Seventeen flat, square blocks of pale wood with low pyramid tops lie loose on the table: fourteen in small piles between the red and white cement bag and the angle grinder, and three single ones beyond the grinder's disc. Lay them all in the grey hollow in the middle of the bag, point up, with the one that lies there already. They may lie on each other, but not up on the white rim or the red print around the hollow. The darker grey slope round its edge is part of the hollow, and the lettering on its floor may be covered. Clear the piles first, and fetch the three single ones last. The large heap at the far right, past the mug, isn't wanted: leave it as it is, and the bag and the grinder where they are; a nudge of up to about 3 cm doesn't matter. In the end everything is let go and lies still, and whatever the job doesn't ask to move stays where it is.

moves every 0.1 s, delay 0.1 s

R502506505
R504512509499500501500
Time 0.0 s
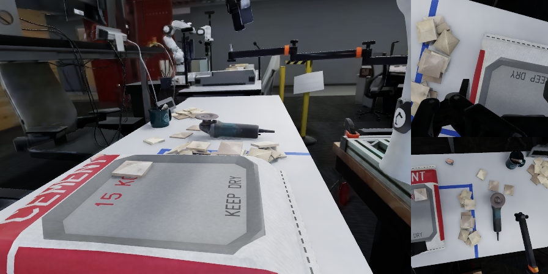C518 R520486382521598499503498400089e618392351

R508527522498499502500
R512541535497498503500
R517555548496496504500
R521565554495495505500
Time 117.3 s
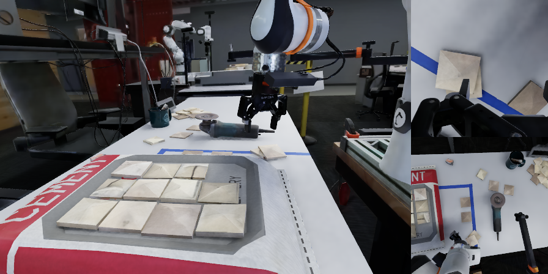C518 R538552418491599506407494463088e581394368

R536520526504511498500
R526519519504506497500
R515515513504502498500
R509511510503499498500
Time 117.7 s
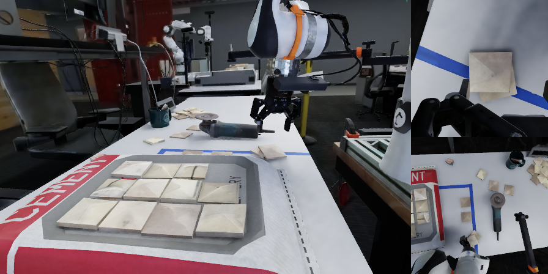C518 R547556424491599507403493478088e579395372

R507508509503498498500
R506506509503498498500
R506505509503498498500
R506505508503498498500
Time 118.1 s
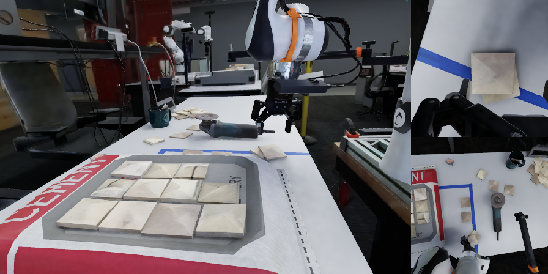C518 R548557424491599507403493478088e578396374

R506505507503499498500
R505504505502499498500
R502503503
hold
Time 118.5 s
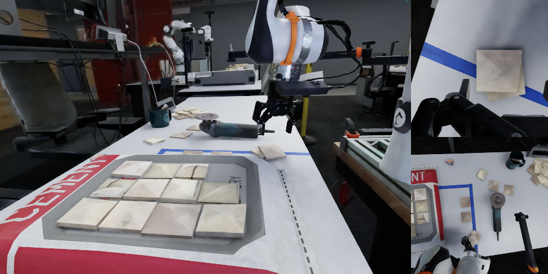C518 R549558426493599510403495477088e577397375

hold
hold
hold
hold
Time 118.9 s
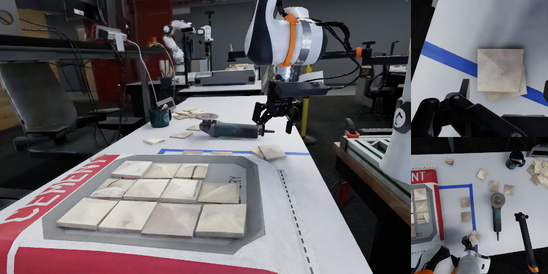C518 R549559426493599510403496477088e576398376

hold
hold
R500499498
R500499498
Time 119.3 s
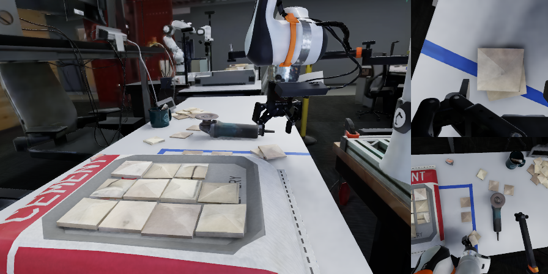C518 R549559427493599510403496476088e576398376

R500499498
R500504499
R499510500
R499522502
R500535505499501500500
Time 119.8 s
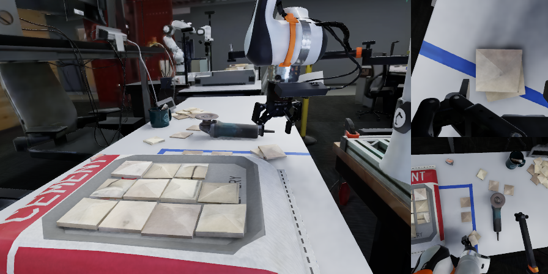C518 R549559426493599510403495476088e576398378

R500541506
R499543506
R497537505
R495529503
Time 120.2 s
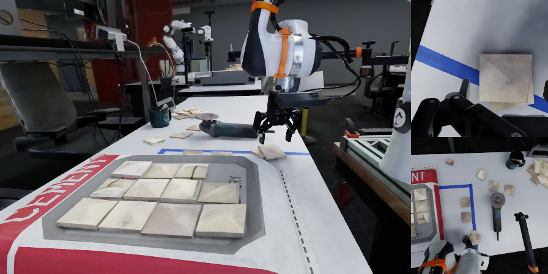C518 R550567427493599510403496477088e575404389

R494519502
R494511502
R496506502
R497503502
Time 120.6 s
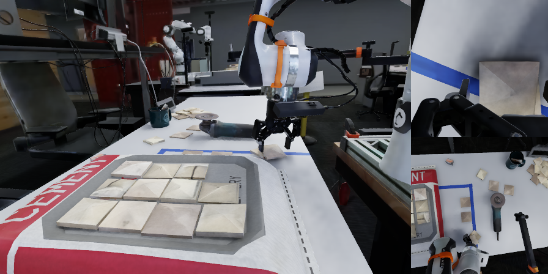C518 R549572427494599509403496478088e574409397

R498503502
R498503502
R499503502
R499503501
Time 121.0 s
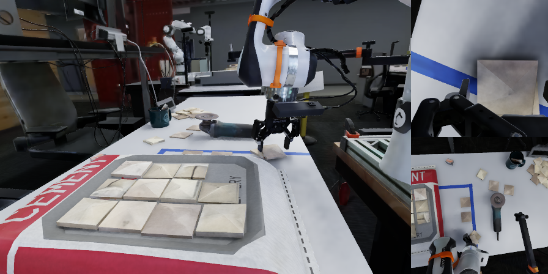C518 R548572427493599509403495477088e574409397

R500502500
hold
hold
hold
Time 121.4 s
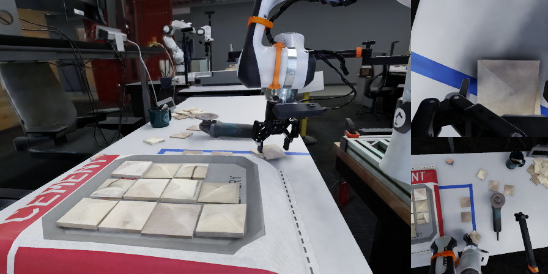C518 R548573428493599509403495476088e574410399

hold
hold
R500499500500500500460
R500499500500500500460
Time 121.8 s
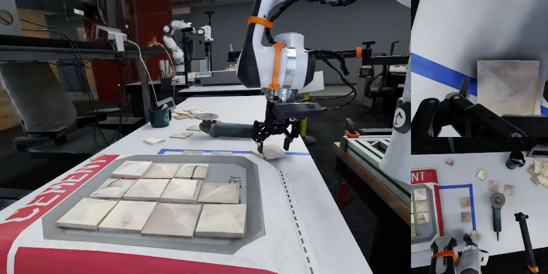C518 R548573427493599509403495477087e574410399

R500499500500500500462
R500499500500500500471
R500499500500500500480
R500499500500500500480
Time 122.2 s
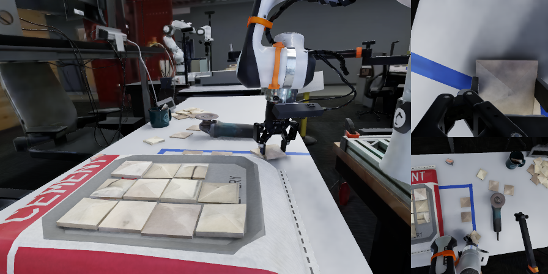C518 R548573428493599509403495477068e574410398

R500499500500500500480
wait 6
R500494500
R500489499
R498475496499498499490
R496464492498496499490
R487448479497488498490
R477435466497482498490e536450405
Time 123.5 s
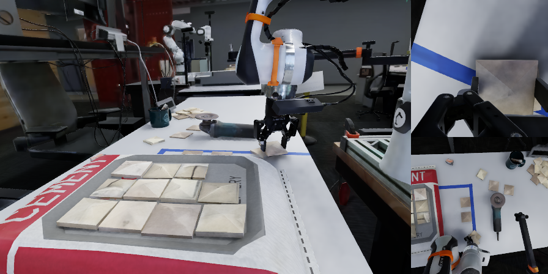C518 R549569429495599509403498475068e571406391

R467433444494473496490e569452421
R463436423492466493490e590458438
R461444405490458490490e588467453
R459450395490452488490e578475462
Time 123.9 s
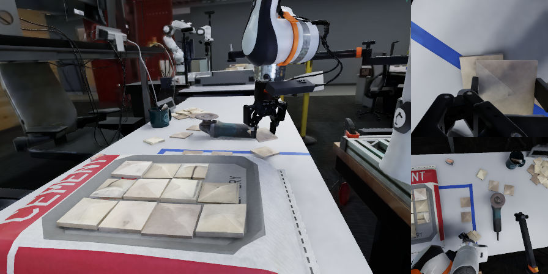C518 R539556424495600507410498457068e575397373

R455460390491448486490e555483470
R454471393493448487490
R458488407494454489490
R462502425496458489490
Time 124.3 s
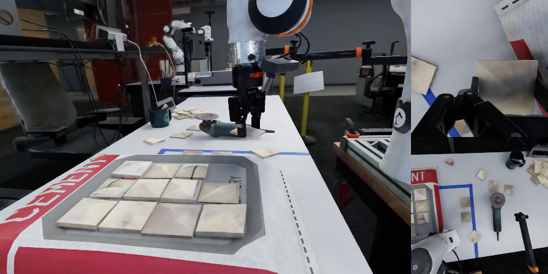C518 R523545393503600497442500419068e588392363

R466515441497464489490
R466524449498470489490
R472532463499478490490
R478538473500485491490
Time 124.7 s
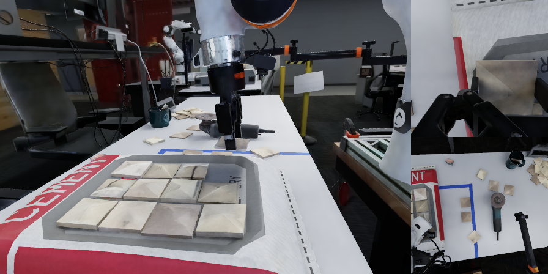C518 R511545372510599496474498403068e581393358

R488536486501491492490
R494533496501495494490
R497523502501498496490
R498516505
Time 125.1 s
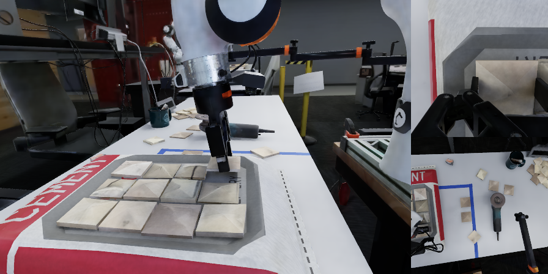C518 R507553365516599496484499401068e569397353

R499510505
R499507504
R500507504
R501507504
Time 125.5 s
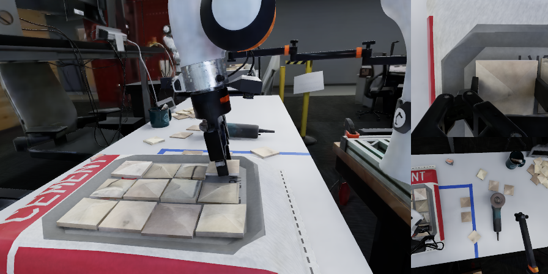C518 R507555365516599497484499401068e566398353

R501507504
R500506503
R500504503
R499501502
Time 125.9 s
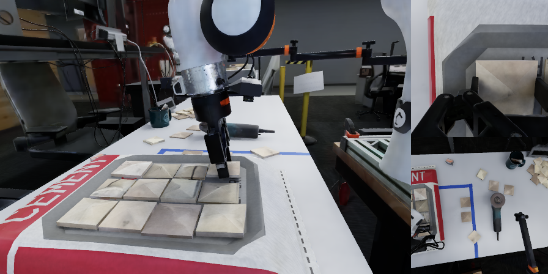C518 R507556366517598497484500401068e565398353

hold
hold
R500498499
R501498499
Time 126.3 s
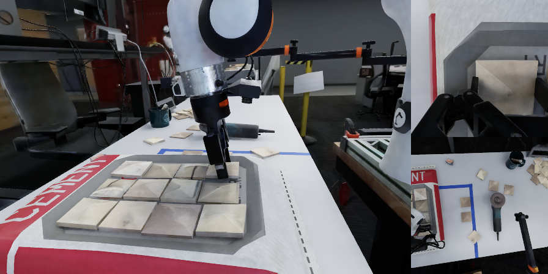C518 R506557366517598497484500401068e564399353

R501498499
R501498499
R501498499
R501498499
R501498499
R501498499500500500520
R501498499500500500520
R503491503500500500520
R505485506500500500513
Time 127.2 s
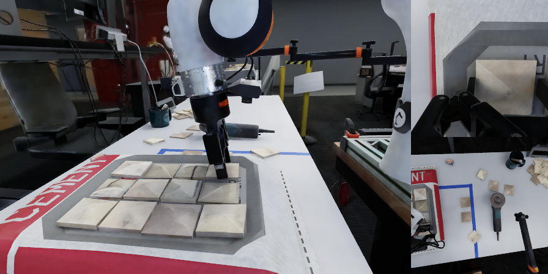C518 R506557366517599497484500401079e564399353

R517479525501506501505
R530476543502512501500
R544479564502522502500
R552484574503529503500
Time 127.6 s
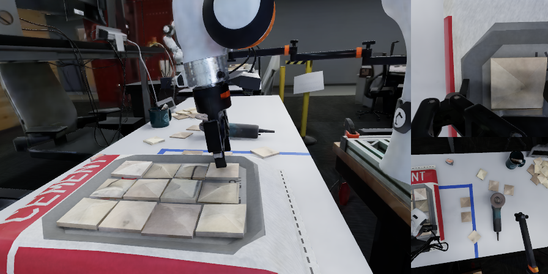C518 R508553374515599498479501402088e569397356

R555491578503535505500
R554498577504537507500
R552504576505539507500
R550508575505539507500
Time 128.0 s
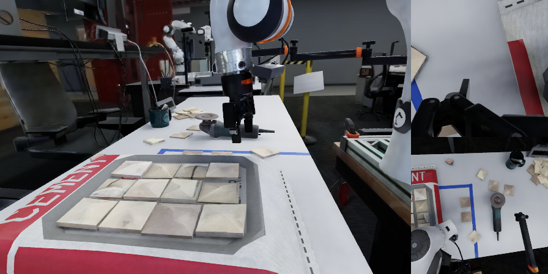C518 R523550399509600496448501415088e579394363

R546512572505536506500
R542514570505534505500
R537517562505526503500
R533519556504520501500
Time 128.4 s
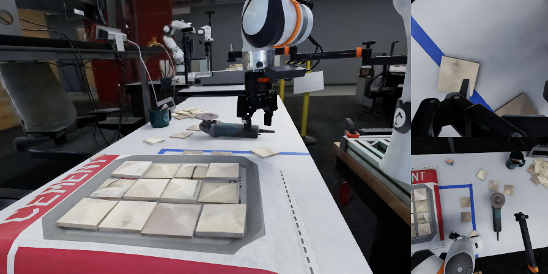C518 R536551419500600497421498439088e581394368

R523518543503513499500
R515517533503508499500
R507514522503504498500
R503511514502501498500
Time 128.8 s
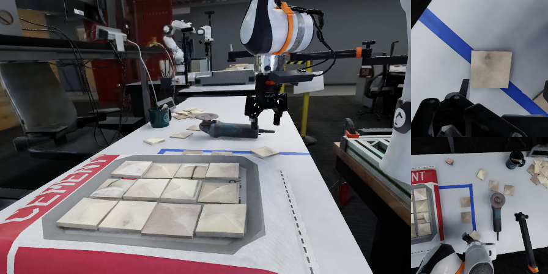C518 R543554430497600499412497452088e576396372

R502508509
R501506507
R502505507
R502505507
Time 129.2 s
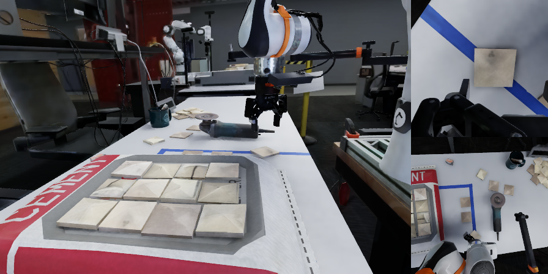C518 R544555432498600500412498452088e574397373

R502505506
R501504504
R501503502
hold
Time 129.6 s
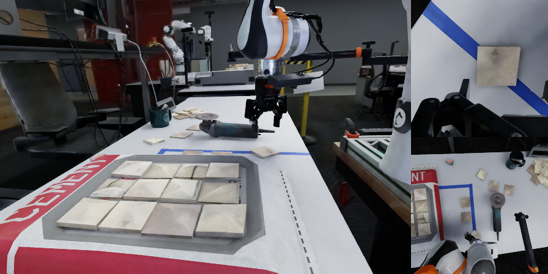C518 R544557433499600501412499452088e572398373

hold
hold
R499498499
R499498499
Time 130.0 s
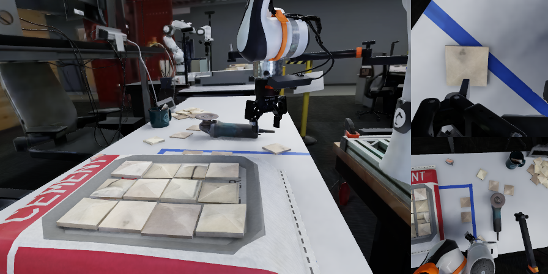C518 R544557433500600501412500452088e571399374

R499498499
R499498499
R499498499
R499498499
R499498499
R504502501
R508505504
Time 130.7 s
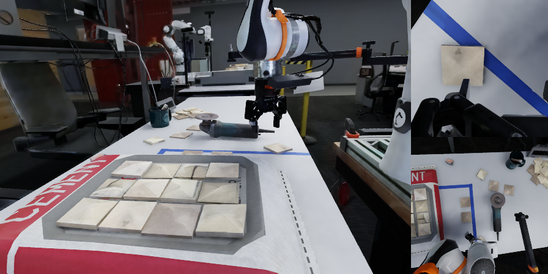C518 R544557434499600501412500452088e571399374

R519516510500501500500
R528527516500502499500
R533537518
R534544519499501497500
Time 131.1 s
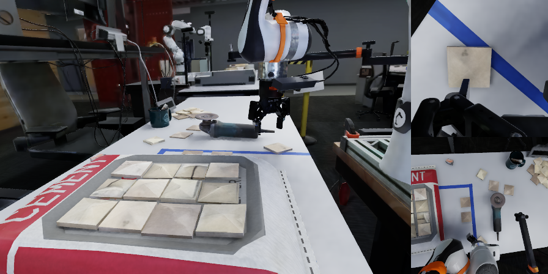C518 R548559436497600501411498454088e570400377

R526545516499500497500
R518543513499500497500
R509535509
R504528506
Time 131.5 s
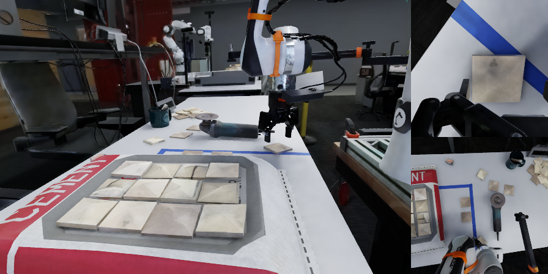C518 R556569439498600500411499455088e566406387

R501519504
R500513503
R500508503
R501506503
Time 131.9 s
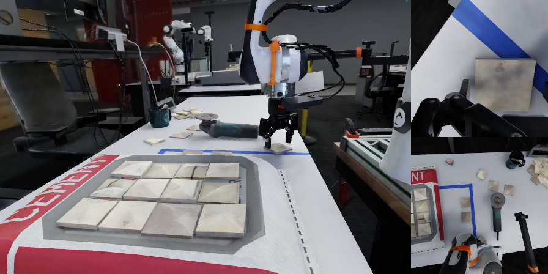C518 R557574440499600500411499454088e564410391

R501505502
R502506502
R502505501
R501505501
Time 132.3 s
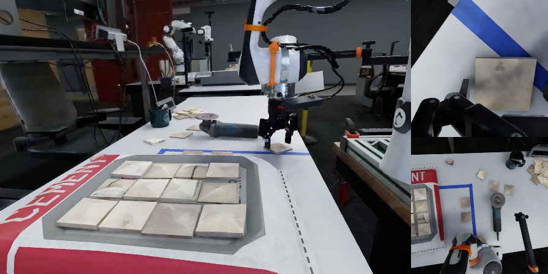C518 R557574440499600500411499454088e564410391

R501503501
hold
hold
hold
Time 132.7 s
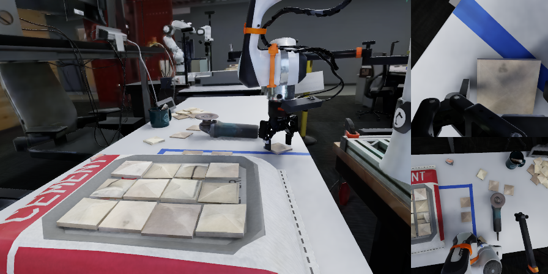C518 R557576441500600500411500454088e563411392

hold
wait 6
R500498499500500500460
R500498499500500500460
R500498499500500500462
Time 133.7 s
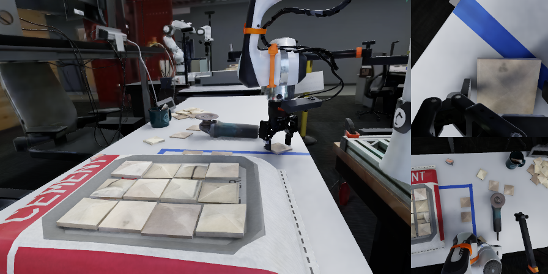C518 R557576441500600500411500454081e563411392

R500498499500500500471
R499493499500500500480
R500487499500500500480
R499472497500499500480
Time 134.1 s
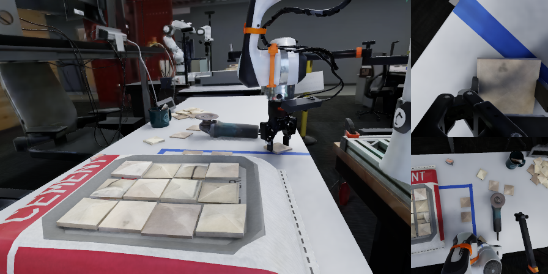C518 R557575441500600500411500454068e563411392

R498458493499498500490
R493440481498495500490
R487426471497493501490
R479420453497490502490
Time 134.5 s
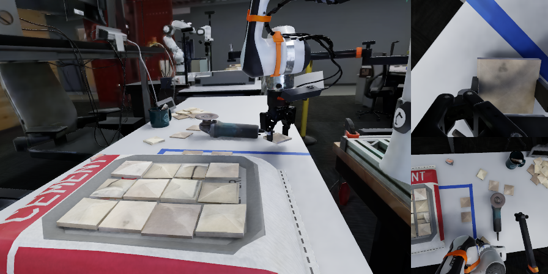C518 R557565444502600503414503450068e567405384

R473420438496489503490
R467428422495486503490e639469453
R464432413496484503490e635482456
R460440408497483503490e617493460
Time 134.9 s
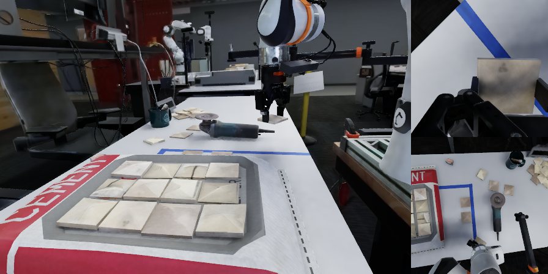C518 R549546433503600502421503439068e589394370

R458449409499482503490
R459464411499482501490
R462478414500481499490
R463490417500481497490
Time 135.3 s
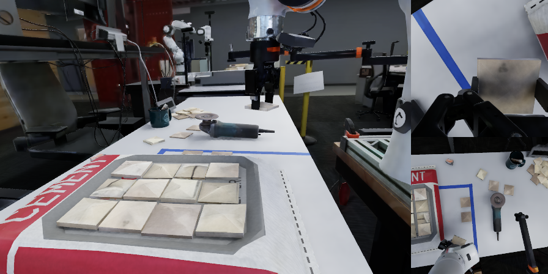C518 R534531407497600500435498424068e614392361

R463498418501482497490
R462505419500482496490
R461510420500483496490
R460518422501483496490
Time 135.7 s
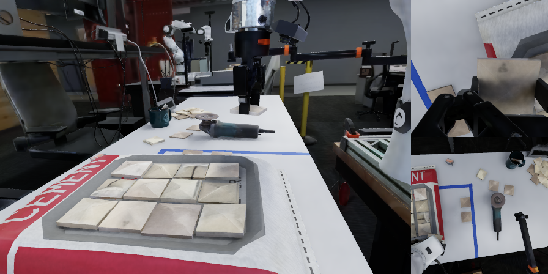C518 R522529382497600499454498411068e615392361

R456524426502484496490
R454531428502485496490
R452538430502486496490
R454544436503487496490
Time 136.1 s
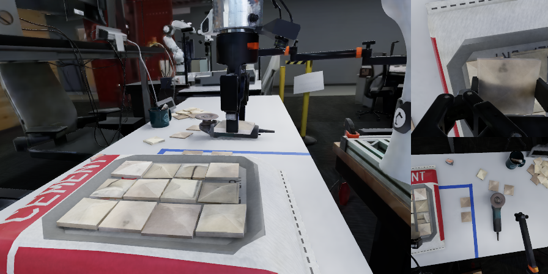C518 R511532358497600498471497404068e602391360

R456549442503488496490
R464551455503490497490
R470551466503493497490
R479544480503496497490
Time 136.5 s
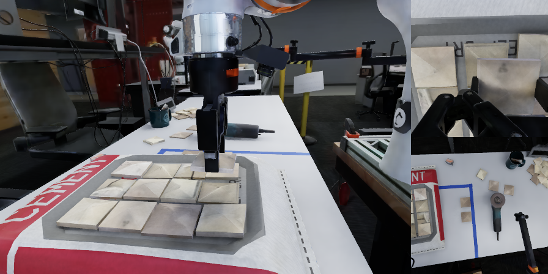C518 R500542340498600498482498402068e581393352

R485537489502498498490
R490525496
R493516498
R495510499
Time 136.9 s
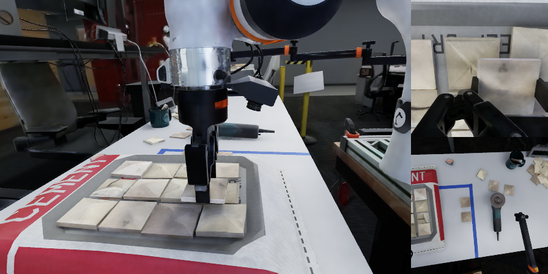C518 R497551336499600499484499401068e570397346

R496506499
R497505498
R498506499
R499506499
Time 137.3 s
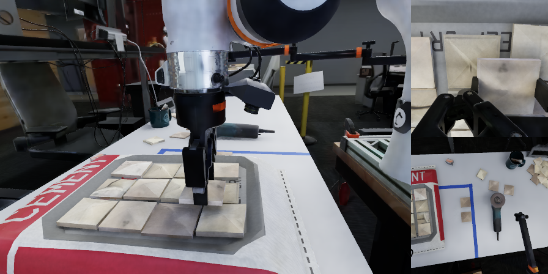C518 R496552336499600500484499401068e568397345

R499505499
R500504499
hold
hold
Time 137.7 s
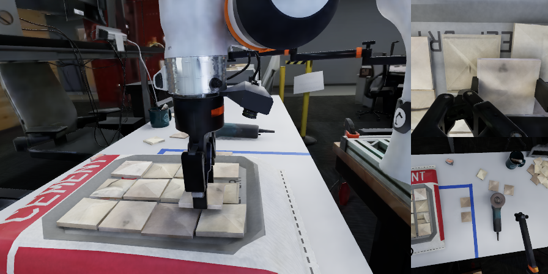C518 R496553336500600500484500401068e567398344

hold
R500498500
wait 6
R501498500500500500521
R501498500500500500521
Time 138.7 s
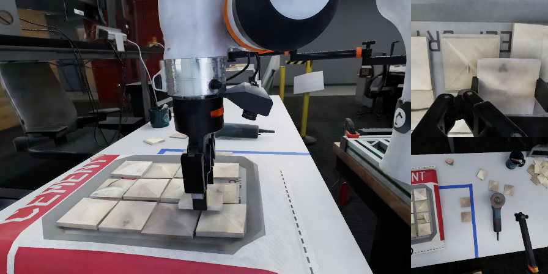C518 R495554336500600500485500401068e566398344

R501492504500500500521
R502486507500500500513
R505480526500500499505
R509477543
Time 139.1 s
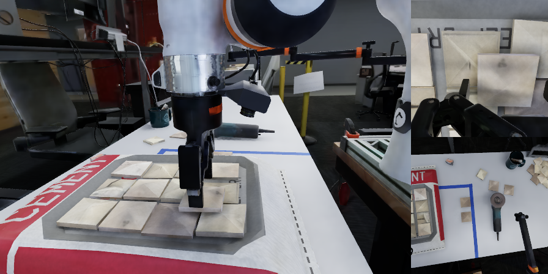C518 R494552337499600500484500401089e568398345

R515480566
R519483581
R522490589501500497500
R523495590
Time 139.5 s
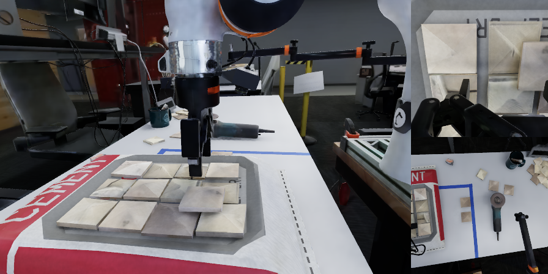C518 R495547354498600500483499402088e572395351

R522500588500500497500
R521503586500500497500
R520506585500500497500
R517509585499500496500
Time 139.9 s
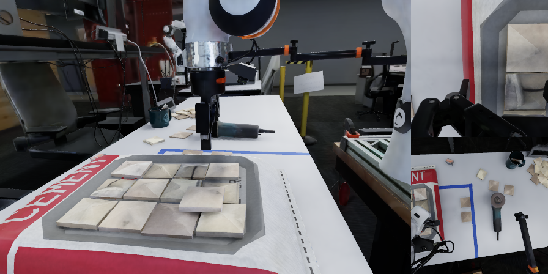C518 R500546382498600500481500402088e574395358

R514514586499500496500
R511518587500500496500
R510522583500500495500
R509525577500500495500
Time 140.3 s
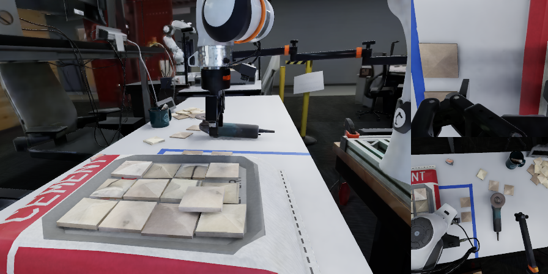C518 R504547407498600500480499402088e570397363

R507526564499500495500
R505527553499500496500
R502526536498499496500
R500524523498499497500
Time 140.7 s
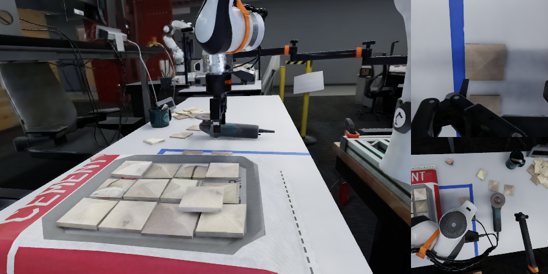C518 R507552426499600501479501402088e562402368

R498519511498499497500
R498514504498499497500
R498509501498499498500
R499507500
